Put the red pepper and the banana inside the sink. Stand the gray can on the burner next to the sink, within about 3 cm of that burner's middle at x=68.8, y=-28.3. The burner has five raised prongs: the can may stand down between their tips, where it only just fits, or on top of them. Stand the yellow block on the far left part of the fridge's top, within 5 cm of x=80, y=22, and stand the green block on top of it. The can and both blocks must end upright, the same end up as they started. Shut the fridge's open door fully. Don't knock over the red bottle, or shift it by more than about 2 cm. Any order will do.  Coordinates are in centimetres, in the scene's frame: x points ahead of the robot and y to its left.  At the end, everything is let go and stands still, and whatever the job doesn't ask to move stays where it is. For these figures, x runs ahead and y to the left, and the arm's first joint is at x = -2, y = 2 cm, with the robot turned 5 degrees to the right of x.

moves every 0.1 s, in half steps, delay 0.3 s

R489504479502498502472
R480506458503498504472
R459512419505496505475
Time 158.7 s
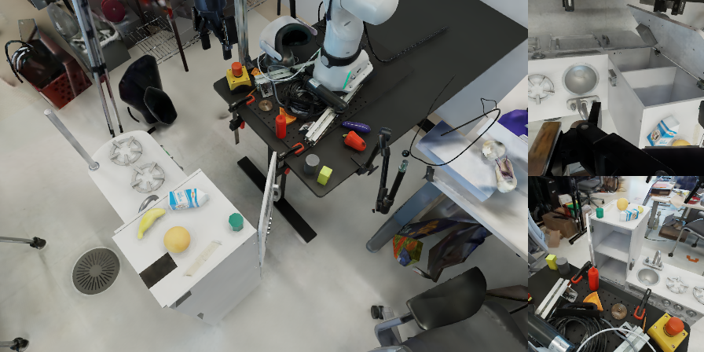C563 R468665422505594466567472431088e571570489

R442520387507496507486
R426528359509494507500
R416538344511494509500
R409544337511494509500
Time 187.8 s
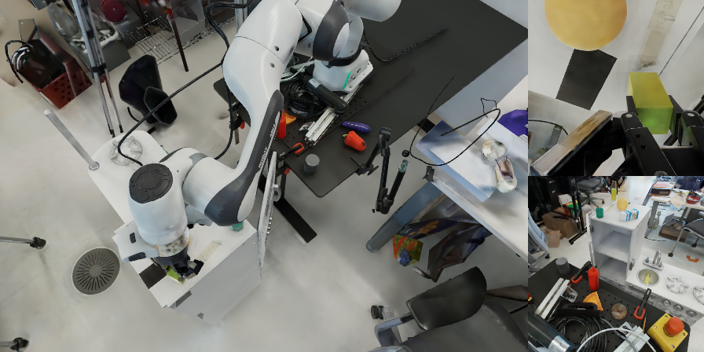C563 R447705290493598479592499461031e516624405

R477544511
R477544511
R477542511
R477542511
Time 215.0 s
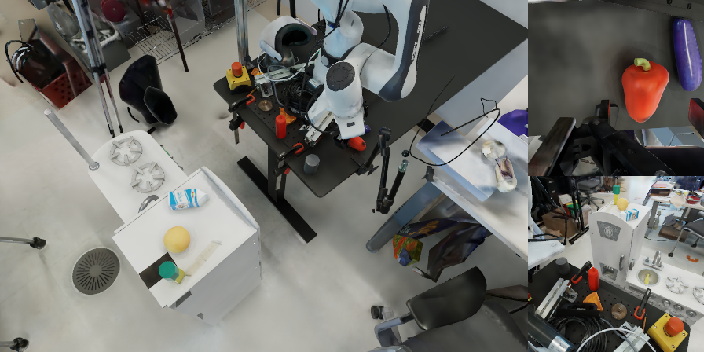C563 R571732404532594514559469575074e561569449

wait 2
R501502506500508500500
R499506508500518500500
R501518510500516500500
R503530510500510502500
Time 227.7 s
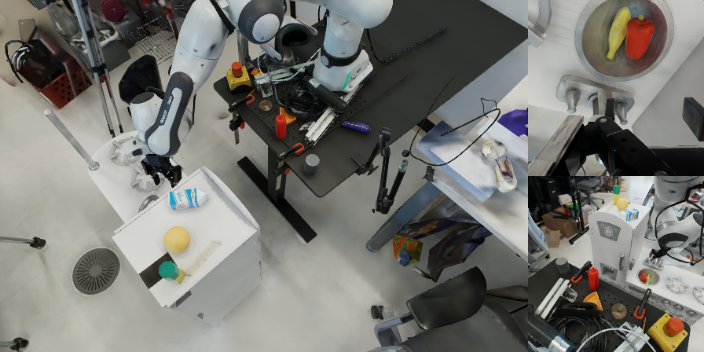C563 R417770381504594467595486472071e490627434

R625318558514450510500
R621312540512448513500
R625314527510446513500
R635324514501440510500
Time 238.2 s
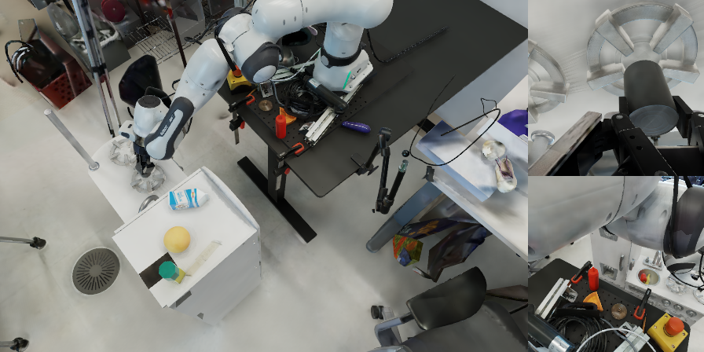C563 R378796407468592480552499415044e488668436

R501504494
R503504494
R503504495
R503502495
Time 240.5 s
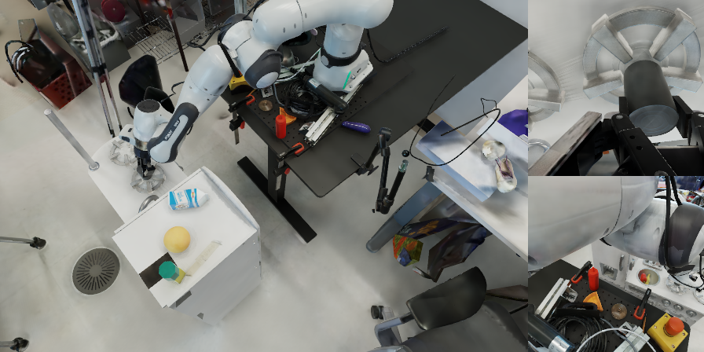C563 R378800406469593481553500415044e489674437

R494518499
R494516499
R494510499
R494506499e500514516
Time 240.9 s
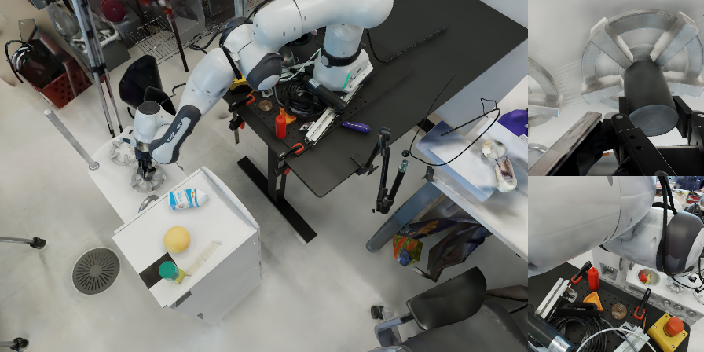C563 R378802406469593481553500415044e490677438

R494502501
R494500499
R494500499
R496500499
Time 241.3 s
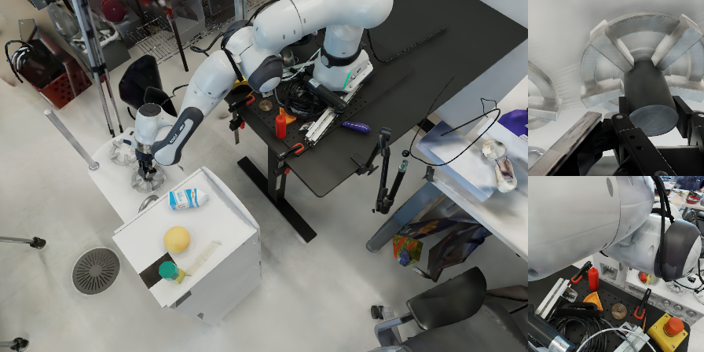C563 R378803406470594482553501415044e491680439

hold
hold
hold
hold
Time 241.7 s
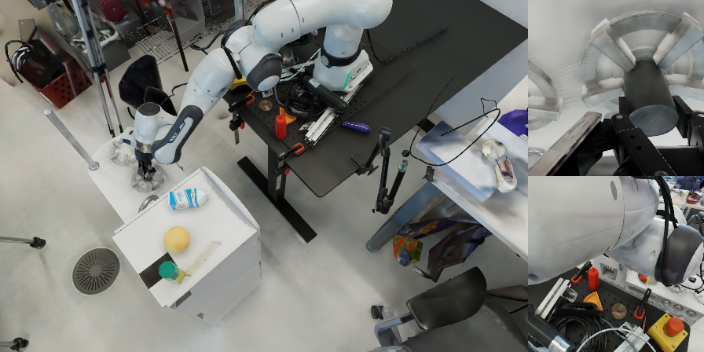C563 R377803406470593480553499415044e490680440

hold
hold
R498498500502500502521
R498500500502500502521
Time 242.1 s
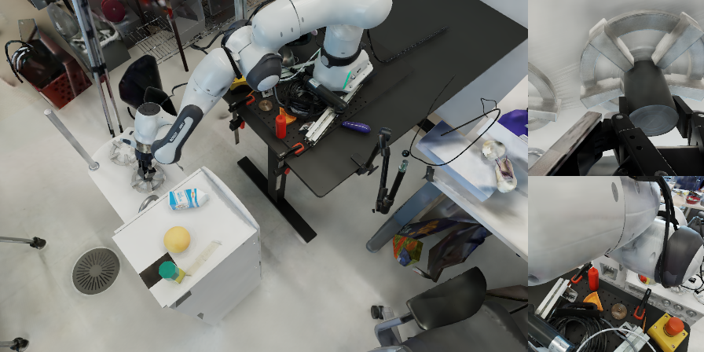C563 R377803406470593480553499415044e490680440

R500500500500500502521
R500500500500500502513
hold
hold
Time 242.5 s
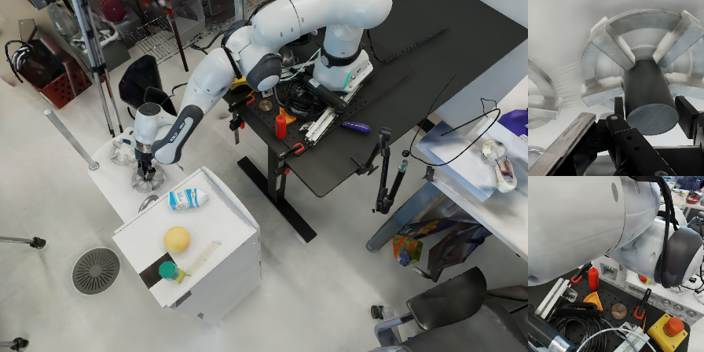C563 R377803406469593480553500415061e490680440

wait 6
R502480502
R502458502
R511424505
R519392506
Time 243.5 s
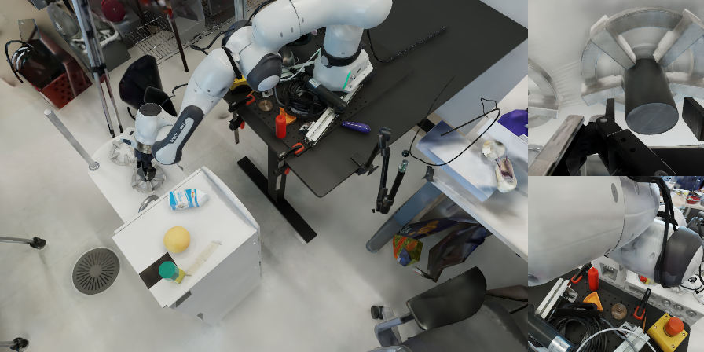C563 R377803406468593480553501415065e490679440

R542378512501500492500
R563374520501500490500
R578388528501500490500
R589406534502498488500
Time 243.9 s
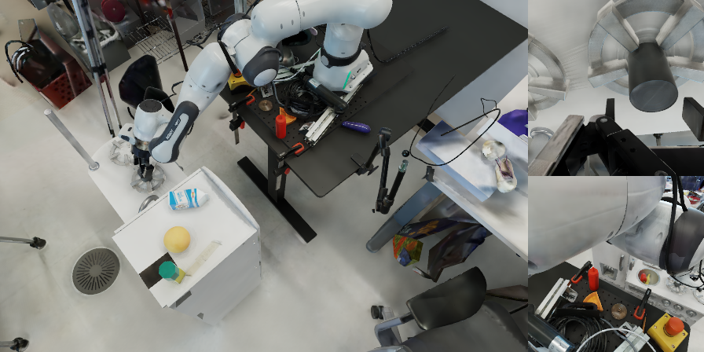C563 R375796406465591480552502415065e488670438

R583428535503498490500
R571438531501498492500
R550454524499500494500
R535468519499500494500
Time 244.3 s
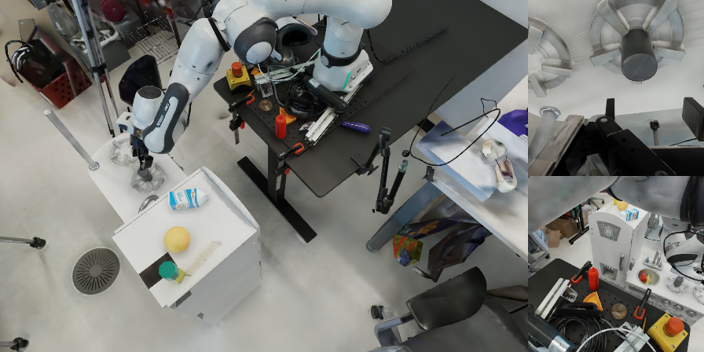C563 R382780408466592481553502415065e485648437

R520478515
R512482513
R507486509
R503486508
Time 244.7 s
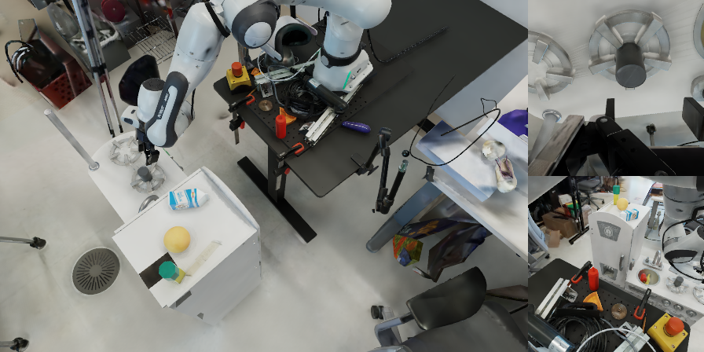C563 R387776409467593481553501415065e485639438

R501486506
R501488504
R500494502
hold
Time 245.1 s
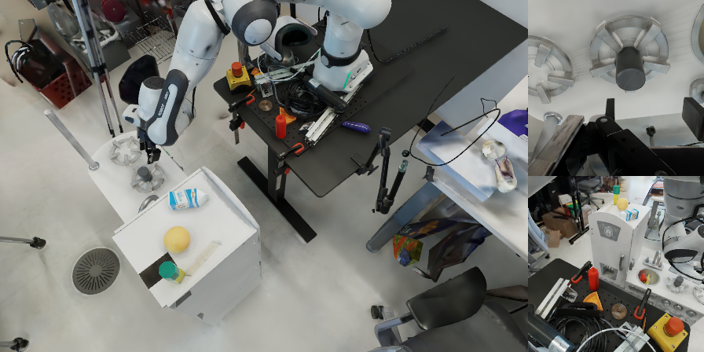C563 R388775410468593481553501415065e485637438

R502502498
R501504496
R499504496
R500504498
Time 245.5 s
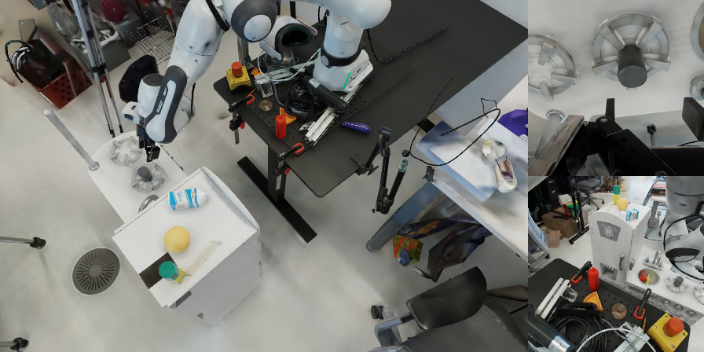C563 R388774411468593481553501415065e485636439

hold
hold
hold
hold
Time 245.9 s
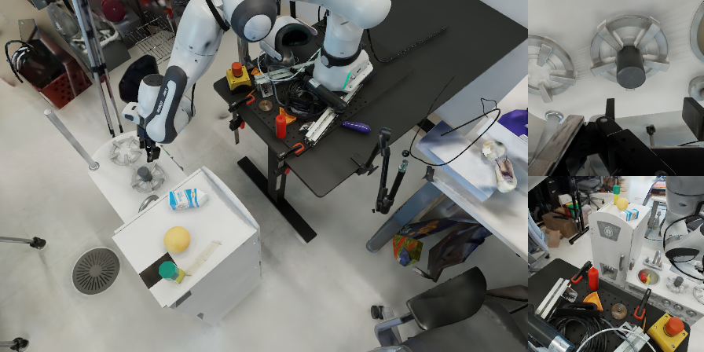C563 R388774411468593481553500415065e485636439

R496502501
R496502501
R496500501
R496500501
R496500501
R496502501
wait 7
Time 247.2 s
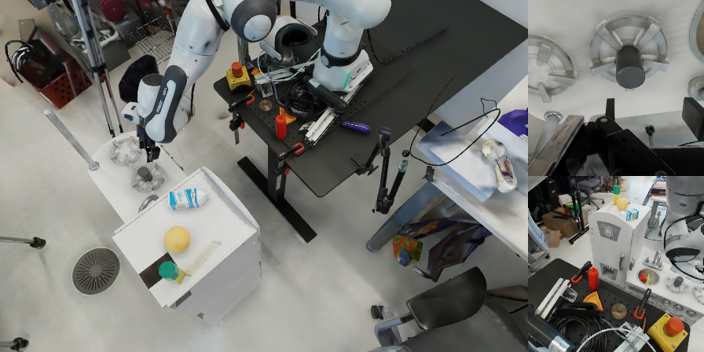C563 R388774411469593480553500415065e485636439

hold
hold
hold
hold
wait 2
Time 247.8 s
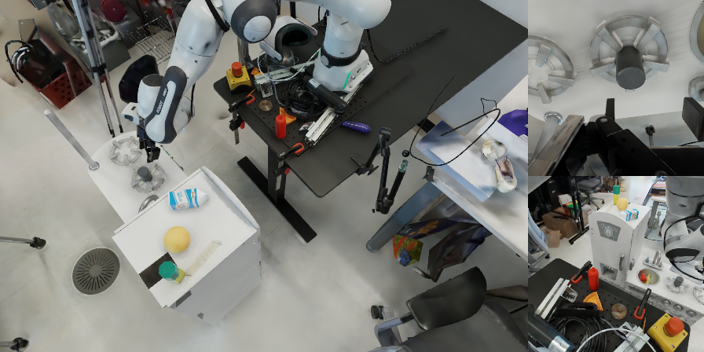C563 R388775411469593480553500415065e485637439

hold
hold
hold
hold
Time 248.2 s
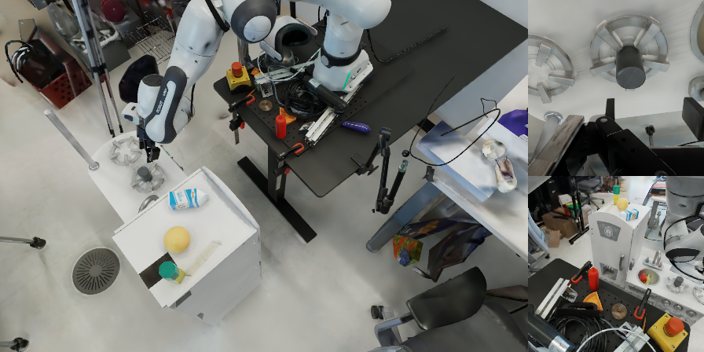C563 R388775411469593480553500415065e485637439

done
